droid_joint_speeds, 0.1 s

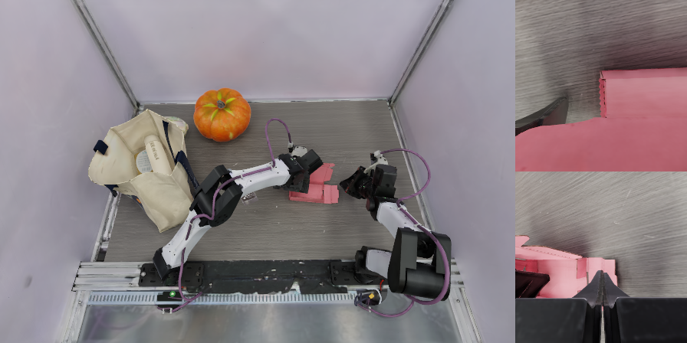R joints -10 68 22 7 -21 22, 298 -283 63, 77 23 -59, -12 -86 -50, 0. L joints -56 134 108 -45 -21 -43, 309 -93 20, 46 -5 -89, -16 -99 -3, 70. Camera -168 12 962, 50 1 -87, -1 -100 -2

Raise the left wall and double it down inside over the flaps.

[-0.24, 0.14, -0.03, 0.08, -0.26, -0.13, 1.00, -0.01, -0.01, -0.02, 0.01, 0.00, -0.01, 0.20]
